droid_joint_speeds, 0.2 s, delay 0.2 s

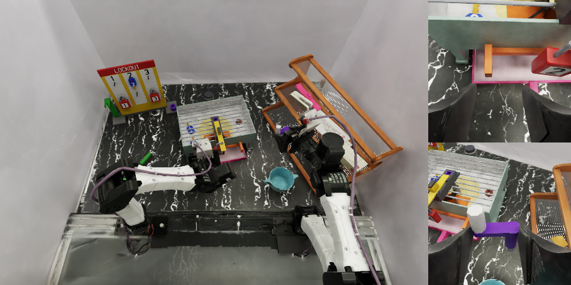R joints 2 36 39 -12 -25 -3, 265 -223 273, 87 46 -15, 47 -88 -1, 57. L joints -69 91 54 -31 -61 -70, 235 57 104, 88 15 -45, 20 -98 8, 59. Camera -192 2 962, 51 2 -86, 1 -100 -2

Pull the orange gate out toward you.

[0.00, 0.00, 0.00, 0.00, 0.00, 0.00, 0.82, 0.00, 0.02, 0.02, -0.05, 0.00, -0.04, 0.35]
